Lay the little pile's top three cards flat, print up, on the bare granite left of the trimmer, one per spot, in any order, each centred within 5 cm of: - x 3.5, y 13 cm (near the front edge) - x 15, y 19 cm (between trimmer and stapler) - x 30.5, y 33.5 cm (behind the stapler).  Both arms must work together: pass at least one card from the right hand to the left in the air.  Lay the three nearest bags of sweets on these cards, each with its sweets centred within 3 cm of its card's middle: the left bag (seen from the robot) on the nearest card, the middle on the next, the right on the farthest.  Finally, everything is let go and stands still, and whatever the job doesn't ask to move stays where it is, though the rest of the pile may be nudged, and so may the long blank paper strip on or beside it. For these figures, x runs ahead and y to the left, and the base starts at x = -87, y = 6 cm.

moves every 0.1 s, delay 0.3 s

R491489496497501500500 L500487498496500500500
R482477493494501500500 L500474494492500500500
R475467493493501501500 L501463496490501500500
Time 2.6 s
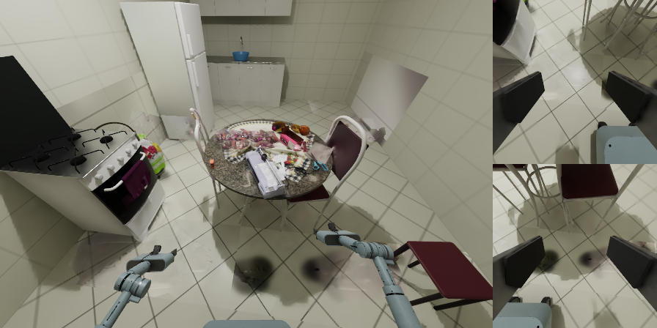C542 R605716356501579561600499500088e606651221 L399726337500581559600500501088e394650205 E500542

R471462491491501501500 L500459495489501500500
R470460492492501500494 L501456498490501499494
R470459492492501500494 L501455497489500499494
R470460491491501501495 L501455497488500500495
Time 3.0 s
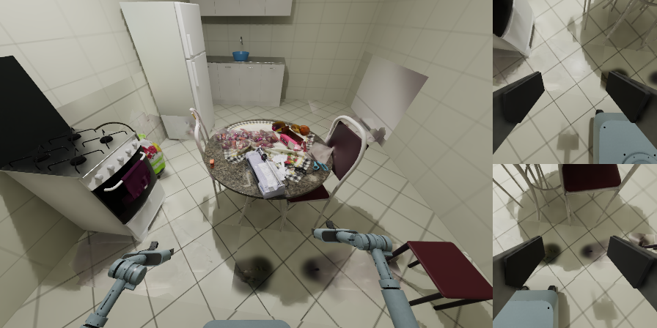C542 R596705351502587549600500497088e601651226 L399712333499590544600500501088e391650212 E500542

R469460493492501501500 L501456498489501500500
R469460492492501500495 L500455498489501500495
R470460492492501500500 L500455497489500500500
R470460492491501501500 L500456498489500500500
